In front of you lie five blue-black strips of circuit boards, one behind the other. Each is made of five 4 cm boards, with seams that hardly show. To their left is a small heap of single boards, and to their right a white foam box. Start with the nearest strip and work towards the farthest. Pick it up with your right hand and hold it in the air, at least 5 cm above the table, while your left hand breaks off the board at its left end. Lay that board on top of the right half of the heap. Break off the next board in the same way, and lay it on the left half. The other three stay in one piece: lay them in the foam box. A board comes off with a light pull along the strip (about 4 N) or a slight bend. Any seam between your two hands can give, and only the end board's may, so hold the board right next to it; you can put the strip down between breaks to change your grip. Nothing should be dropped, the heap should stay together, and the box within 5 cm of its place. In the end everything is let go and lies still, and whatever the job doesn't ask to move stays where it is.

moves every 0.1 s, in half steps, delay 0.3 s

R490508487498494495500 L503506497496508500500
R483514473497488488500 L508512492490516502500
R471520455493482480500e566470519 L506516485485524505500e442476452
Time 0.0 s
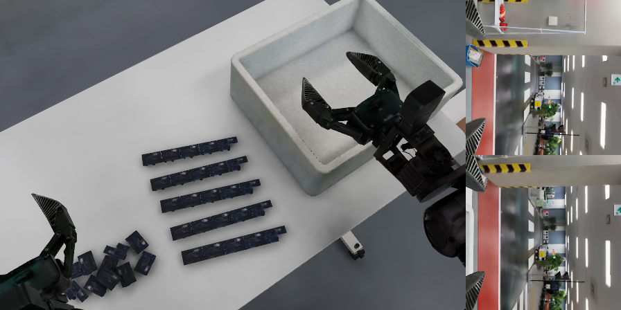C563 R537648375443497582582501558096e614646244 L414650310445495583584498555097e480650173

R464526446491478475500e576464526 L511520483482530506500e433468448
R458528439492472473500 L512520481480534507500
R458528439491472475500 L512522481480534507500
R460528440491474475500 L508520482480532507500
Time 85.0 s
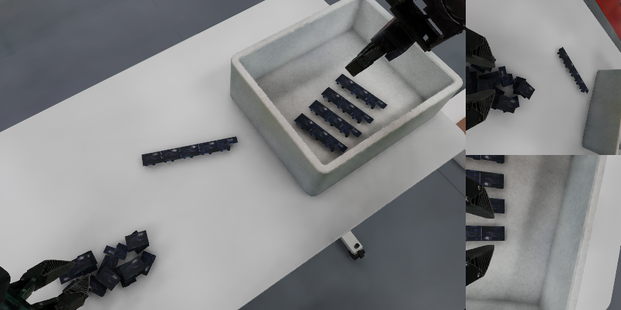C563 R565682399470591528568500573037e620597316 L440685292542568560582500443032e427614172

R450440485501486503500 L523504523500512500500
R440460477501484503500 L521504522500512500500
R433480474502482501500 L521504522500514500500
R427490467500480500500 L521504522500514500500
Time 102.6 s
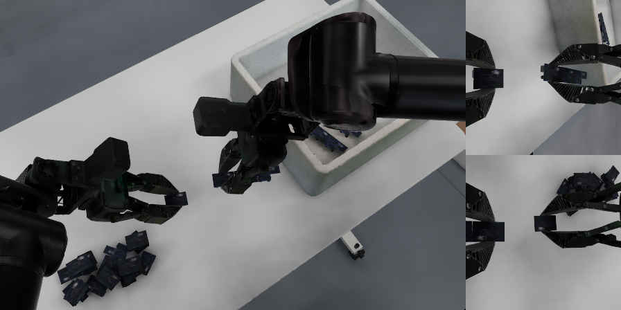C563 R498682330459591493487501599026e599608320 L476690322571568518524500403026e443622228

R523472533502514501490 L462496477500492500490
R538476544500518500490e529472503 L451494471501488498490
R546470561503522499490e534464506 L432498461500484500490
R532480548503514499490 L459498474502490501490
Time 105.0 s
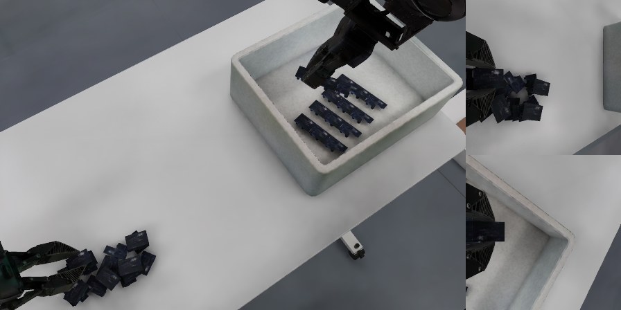C563 R537669380461591517542501591026e617594318 L435697298561568540554500416027e431622200

R537504542501512498490
R544504551501516498490
R554504562501518498490
R535504541501512498490
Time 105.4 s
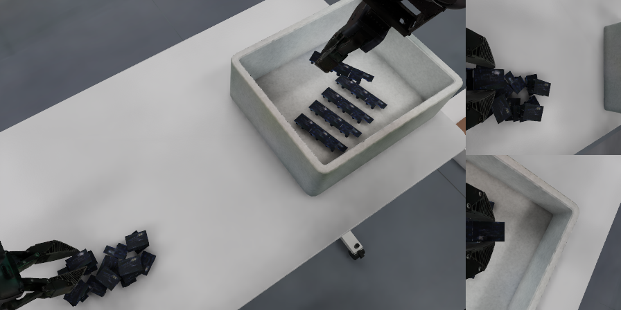C563 R545669390463591520550501587026e617593319 L434698298561568540555500416032e431622200

R537506542501512498490 L502494501
R542506550500514500490 L502488501
R555506560501518498490 L500484500
R536504539501512498490 L496488498
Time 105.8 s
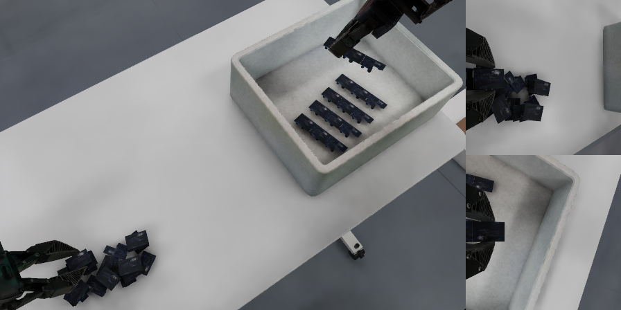C563 R552670399465591524558501582026e616593320 L435698298561568540555500416032e431622200

R528524531501508498490 L496482498
R531546535501510498490 L496476498
R541558537499512497490 L496470500
R526568520498508499490 L497470501
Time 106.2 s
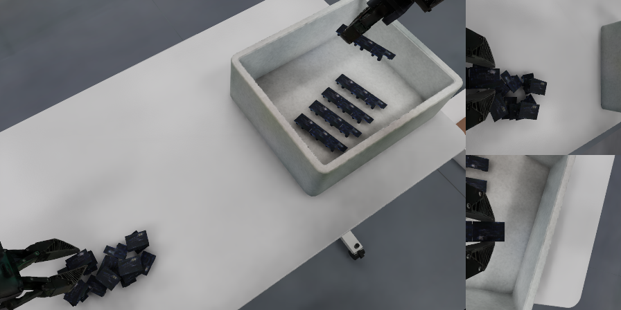C563 R559671408467590528564500577026e612594321 L435695298562568540554500416032e430621199

R515578506 L497470503
R510582498 L497472503
R512558498 L496480500
R510546498 L496482500
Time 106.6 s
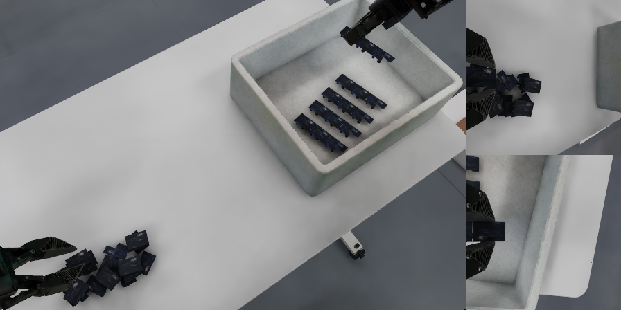C563 R563683413467590529568501573026e607597322 L435690297562568539554499416032e428620197

R507542499 L496484500
R508546497 L497484503
R508538497 L495488502
R508530497 L496488500
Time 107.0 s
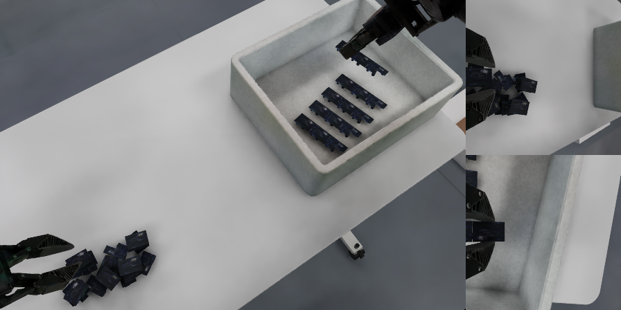C563 R564692413468590529568501573026e604601321 L435687297562568539554500416032e428618196

R507522499 L496490500
R507518499 L497494501
R507518499 L497496501
R509520499 L496496500
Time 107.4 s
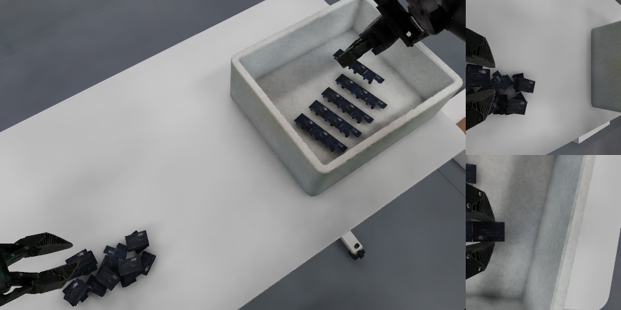C563 R564698413468590529568501573026e601604321 L435686297562568540554500416032e427618195

R507522499 L496496500
R508520497 L496496500
R508514497499500497514 L497498501
R509508499499500497513
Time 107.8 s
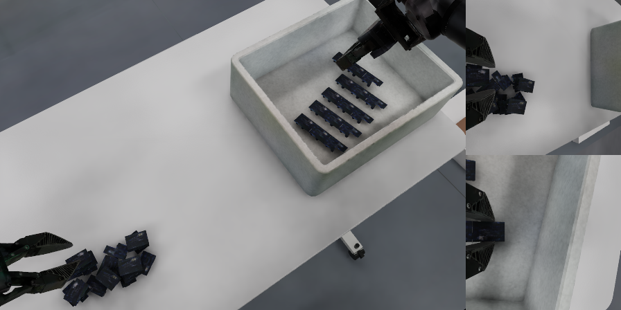C563 R564700413468590529568501573026e599605321 L435686297562568540554500416032e427618195

R506504500499502497511
R504502500501502498505
R506504500
R507504499
